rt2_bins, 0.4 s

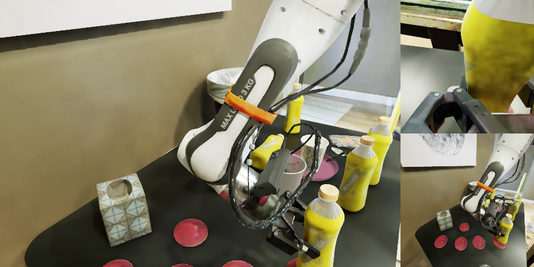R 300 153 109, -83 -23 -50, -25 97 -2, 60. Camera 219 573 564, 61 -65 -46, -75 -66 -5

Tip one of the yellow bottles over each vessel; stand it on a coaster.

0 128 128 123 128 128 127 193
